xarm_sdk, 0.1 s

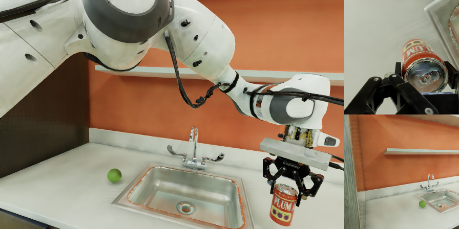R 454 -565 127, 0 1 -100, 49 87 1, 58. Camera -72 -363 427, 95 28 -17, 29 -95 6
arm.set_servo_cartesian([453.6, -564.5, 127.2, 179.2, -0.3, 150.3])
arm.set_gripper_position(585)

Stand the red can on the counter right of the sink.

arm.set_servo_cartesian([465.1, -581.0, 108.2, 179.9, 0.1, 150.2])
arm.set_gripper_position(185)
